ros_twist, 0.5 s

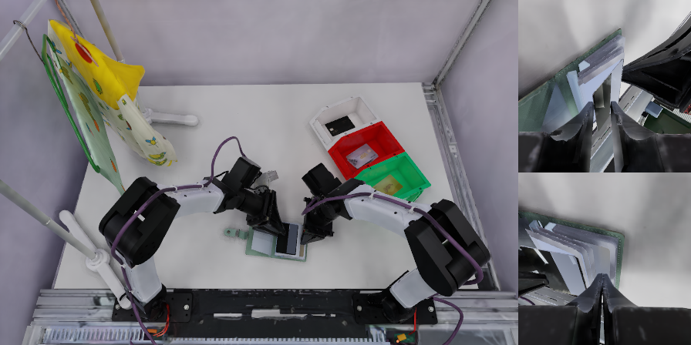R 176 -86 25, 1 35 -94, -14 -93 -35, 0. L 195 -20 40, -13 -75 -64, -10 -64 76, 17. Camera -134 2 972, 48 3 -88, 1 -100 -3

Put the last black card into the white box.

right_twist: {linear: {x: 0.000, y: 0.000, z: 0.000}, angular: {x: 0.00, y: 0.01, z: 0.00}}
right_gripper: {position: 0.000}
left_twist: {linear: {x: 0.001, y: 0.001, z: 0.008}, angular: {x: -0.11, y: 0.01, z: 0.00}}
left_gripper: {position: 0.018}
